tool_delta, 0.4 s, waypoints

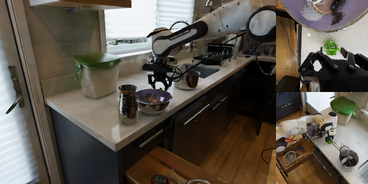R 129 362 945, 6 100 0, -86 5 50, 70. Camera 403, 0 36 93, 100 0 0

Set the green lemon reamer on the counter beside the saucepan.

R495502507499498499518
